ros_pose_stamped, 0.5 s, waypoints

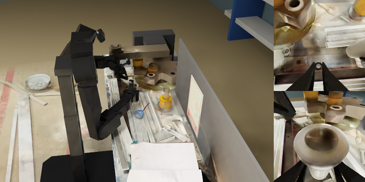R 293 165 92, 34 87 -37, 94 -35 3, 48. L 260 296 132, 62 -5 -78, -6 -100 2, 14. Camera 68 -1545 1286, 12 82 -56, 99 -14 0
right_pose: {position: {x: 0.2934, y: 0.1645, z: 0.0923}, orientation: {x: -0.674, y: -0.480, z: -0.469, w: 0.308}}
right_gripper: {position: 0.0483}
left_pose: {position: {x: 0.2603, y: 0.2956, z: 0.1320}, orientation: {x: 0.944, y: -0.028, z: 0.329, w: 0.018}}
left_gripper: {position: 0.0137}

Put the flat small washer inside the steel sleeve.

right_pose: {position: {x: 0.2814, y: 0.1804, z: 0.0676}, orientation: {x: -0.667, y: -0.474, z: -0.470, w: 0.330}}
right_gripper: {position: 0.0052}
left_pose: {position: {x: 0.2588, y: 0.3094, z: 0.1471}, orientation: {x: 0.936, y: -0.032, z: 0.349, w: 0.015}}
left_gripper: {position: 0.0000}
